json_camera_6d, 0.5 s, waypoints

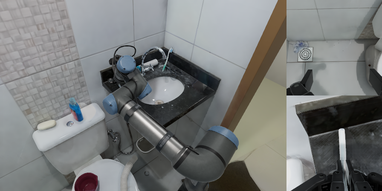R -142 -75 1054, -24 18 95, 93 -26 28, 9. L -585 439 656, -29 39 87, 80 -40 45, 87. Camera 701, 1 -74 -68
{"right": {"position": [-0.142, -0.075, 1.054], "rotation": [-0.294, -0.950, 0.105, 0.925, -0.256, 0.280], "gripper": 0.009}, "left": {"position": [-0.585, 0.439, 0.656], "rotation": [-0.521, -0.831, 0.197, 0.802, -0.397, 0.446], "gripper": 0.087}}

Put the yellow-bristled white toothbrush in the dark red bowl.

{"right": {"position": [-0.193, 0.063, 0.927], "rotation": [-0.501, -0.857, 0.125, 0.742, -0.350, 0.572], "gripper": 0.000}, "left": {"position": [-0.585, 0.439, 0.656], "rotation": [-0.521, -0.831, 0.197, 0.802, -0.397, 0.446], "gripper": 0.088}}
